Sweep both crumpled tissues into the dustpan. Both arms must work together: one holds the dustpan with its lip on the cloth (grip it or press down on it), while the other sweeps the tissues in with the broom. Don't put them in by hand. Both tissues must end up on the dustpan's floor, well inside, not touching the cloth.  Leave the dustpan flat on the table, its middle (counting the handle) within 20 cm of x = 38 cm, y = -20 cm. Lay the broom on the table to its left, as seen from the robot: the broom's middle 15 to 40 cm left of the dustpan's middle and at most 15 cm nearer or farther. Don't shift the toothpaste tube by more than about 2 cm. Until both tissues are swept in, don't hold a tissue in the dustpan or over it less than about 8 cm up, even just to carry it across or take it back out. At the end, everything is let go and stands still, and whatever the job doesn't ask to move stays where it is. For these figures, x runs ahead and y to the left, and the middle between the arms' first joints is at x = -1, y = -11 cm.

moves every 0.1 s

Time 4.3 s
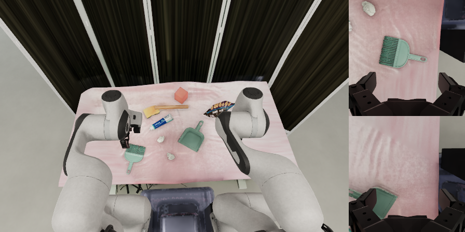C558 R570723361501600498501498400085e569637244 L443724358499600496501496400085e444637243

R494509510500494502492 L499506500500507500490
R487519519500488504492 L498512501500513500490
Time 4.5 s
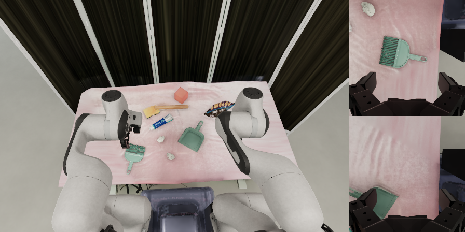C558 R570723362501600499503499400081e569637245 L443724358499600496498496400080e444637243

R481529528500483506485 L497518501500519500481
R477537532498481508493 L496523501500521500490
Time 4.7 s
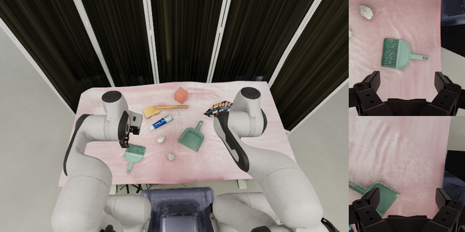C558 R567726365499600500512500401073e570635248 L443726358499600497489497401070e444637243

R479537530497483508493 L495524501500519500491
R479537531496483508492 L495525502500520500490
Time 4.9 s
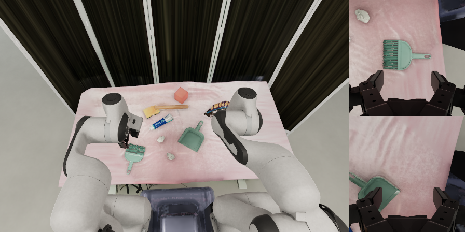C558 R564731369496600499522500402070e572633255 L443728358500600497480497402066e443637243

R479535533496482509492 L495526503500521501490
R480529531496484508492 L495524503500519501490
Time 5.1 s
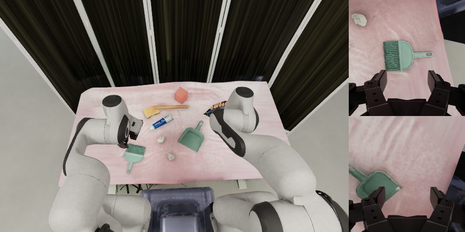C558 R561736373493600498531500405062e572631262 L442731359499600498470498405056e441637244

R480530533496483508500 L495525502499519501500
R479532535496482507500 L495525502499521501500
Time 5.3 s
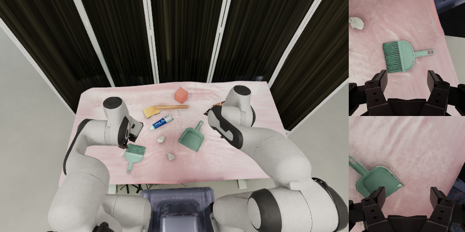C558 R559739376490599496539500408062e572630269 L442733359499600498461498408055e441636245

R480530532496484507500 L495524502499519501500
R480532534495483507500 L495525503499520501500
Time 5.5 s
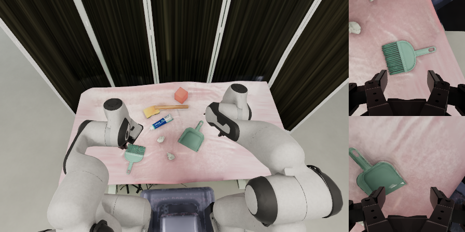C558 R556743380487599493547500412062e572629277 L441736359499600499453498412055e440636246

R479534535495482507500 L495525503499521501500
R481531533496484506500 L496524503499519500500
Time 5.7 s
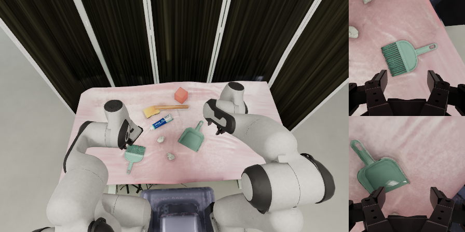C558 R553747384485598490555500417062e570630285 L441738359499600499444498417055e439635247

R481533535496484506500 L496525502499520500500
R480534535495483506500 L495526502499521500500
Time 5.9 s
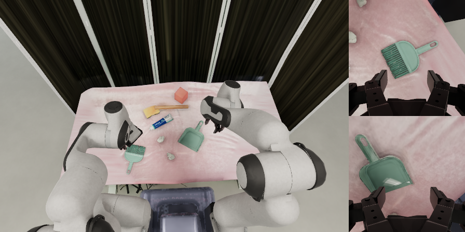C558 R550751388484598487562500422062e569631293 L441741360499600499436499423055e438635248

R481531532495484506500 L495524502500519501500
R480533533494483506500 L495525502500519501500
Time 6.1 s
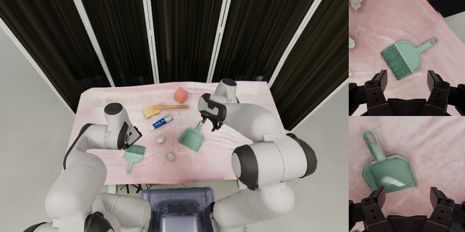C558 R548755393483597484569500427062e567632300 L440743360499600500429499429055e437634250

R479534534493482506500 L496525502499521501500
R480531530493484506500 L496524501499519501500
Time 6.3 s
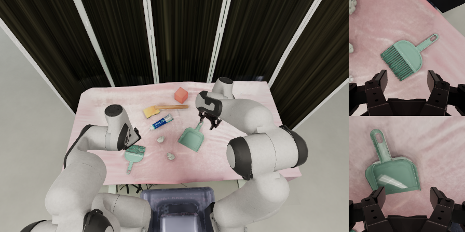C558 R545759397483597481575500434062e565635308 L440746360499600500423499436055e436634251

R479531530493484506500 L496526502499521501500
R478531530493483506500 L495529502499524500500
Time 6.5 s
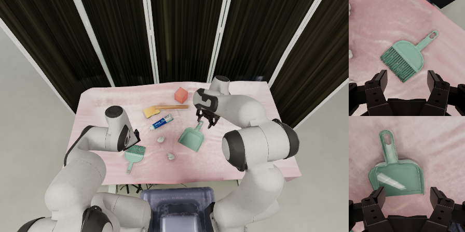C558 R543762400483596478579500439062e563637313 L439748360499600500419499442055e436634252

R482523522494488505500 L495532502499527500500
R487516515495493504500 L494534502499528500500
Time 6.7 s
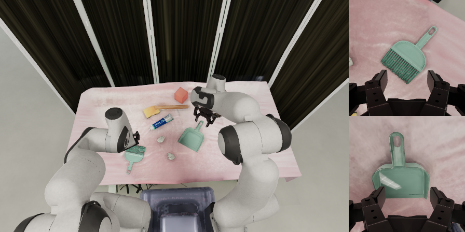C558 R540767404483595474584500446062e561641320 L439752361500600501410500456055e435633256

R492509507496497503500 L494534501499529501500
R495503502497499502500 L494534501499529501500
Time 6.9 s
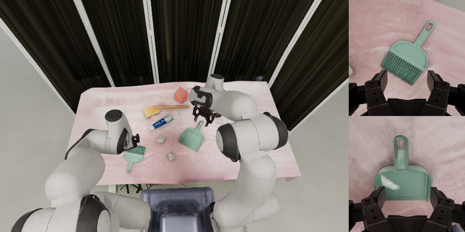C558 R540768405484595473585500447062e561643323 L438756361500600501405500470055e434632259

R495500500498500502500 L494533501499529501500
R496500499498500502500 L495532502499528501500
